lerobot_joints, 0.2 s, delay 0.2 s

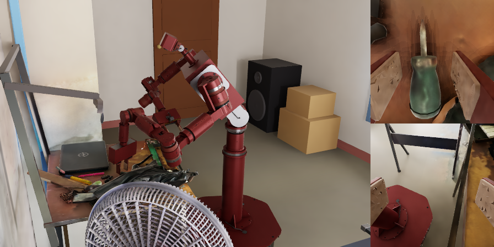R joints -1 82 16 -96 88 59 -44, 358 65 113, -40 73 -56, 89 44 -6, 74. L joints -15 55 -19 -96 -68 88 -14, 634 346 38, 10 -10 -99, -68 -74 0, 40. Base. Head 0 63. Camera 483 2013 876, -9 -94 -34, -100 9 0
{"right_j1.pos": -1.3, "right_j2.pos": 82.4, "right_j3.pos": 15.8, "right_j4.pos": -95.9, "right_j5.pos": 88.2, "right_j6.pos": 58.9, "right_j7.pos": -43.5, "right_grip.pos": 100, "left_j1.pos": -15.3, "left_j2.pos": 55.5, "left_j3.pos": -18.9, "left_j4.pos": -95.8, "left_j5.pos": -68.4, "left_j6.pos": 88.0, "left_j7.pos": -14.3, "left_grip.pos": 55, "forward.pos": 0.0, "left.pos": 0.0, "turn_left.pos": 0.0, "pan.pos": 0.0, "tilt.pos": 63.0}

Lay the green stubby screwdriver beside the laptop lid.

{"right_j1.pos": -1.3, "right_j2.pos": 82.4, "right_j3.pos": 15.8, "right_j4.pos": -95.9, "right_j5.pos": 88.2, "right_j6.pos": 58.9, "right_j7.pos": -43.5, "right_grip.pos": 100, "left_j1.pos": -14.9, "left_j2.pos": 55.4, "left_j3.pos": -18.7, "left_j4.pos": -95.7, "left_j5.pos": -68.0, "left_j6.pos": 87.5, "left_j7.pos": -14.2, "left_grip.pos": 55, "forward.pos": -0.1, "left.pos": 0.0, "turn_left.pos": 0.0, "pan.pos": 0.0, "tilt.pos": 62.8}
